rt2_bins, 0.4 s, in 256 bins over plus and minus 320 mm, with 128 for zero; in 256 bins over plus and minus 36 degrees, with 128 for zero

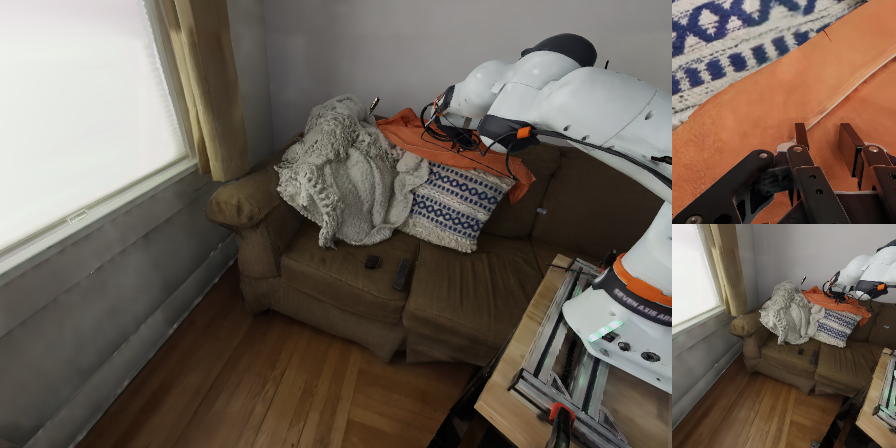R 502 626 385, 46 19 -87, 10 96 27, 29. Camera -666 166 795, 57 56 -60, 74 -67 6

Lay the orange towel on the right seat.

0 124 122 134 129 127 128 254
